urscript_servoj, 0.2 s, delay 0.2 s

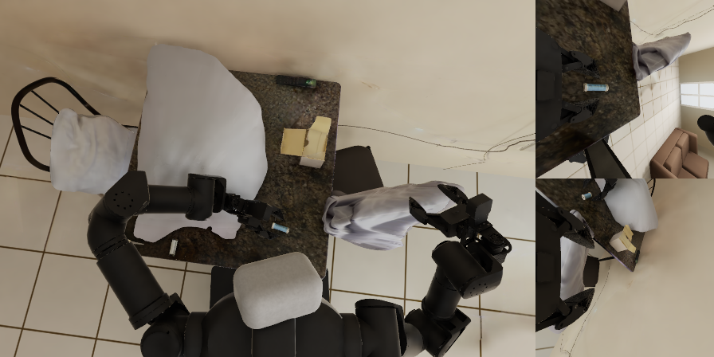R joints 4 -34 -45 -140 21 81 96, 375 -438 241, 74 33 -59, 39 -92 -3, 92. L joints 74 145 40 -114 60 0 -20, 291 -26 27, -22 -67 -71, -95 31 0, 51. Camera 131 11 1278, 26 0 -97, 1 -100 0
servoj([0.0741, -0.5873, -0.7891, -2.4490, 0.3650, 1.4198, 1.6715]) # right
rq_move(0) # right
servoj([1.2934, 2.5335, 0.6921, -1.9913, 1.0548, -0.0087, -0.3523]) # left
rq_move(115) # left

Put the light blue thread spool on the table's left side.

servoj([1.3384, 2.5499, 0.6938, -1.9593, 1.0300, -0.0281, -0.3309]) # left
rq_move(232) # left
